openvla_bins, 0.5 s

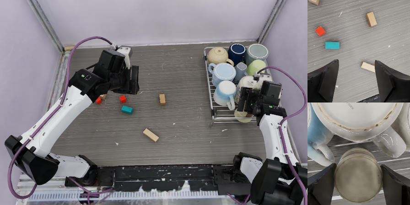R 404 12 919, 14 -25 96, 99 11 -12, 66. L -90 -62 818, 33 -19 92, 94 14 -30, 57. Camera 942, -5 -50 -87

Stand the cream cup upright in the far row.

125 101 77 131 124 129 72 135 116 134 113 152 114 161
